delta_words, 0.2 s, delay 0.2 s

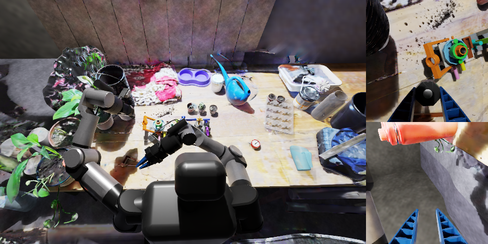R -200 899 282, -81 38 -44, 41 91 4, 25. L -284 909 580, 26 92 30, 95 -19 -26, 32. Camera 1154, 1 86 51, 100 -1 0

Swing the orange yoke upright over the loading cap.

R left 62 up 15 away 10 tipaway 26 ccw 3 tipright 9 open 1 L left 52 down 15 near 18 tipaway 2 ccw 2 tipleft 11 close 32
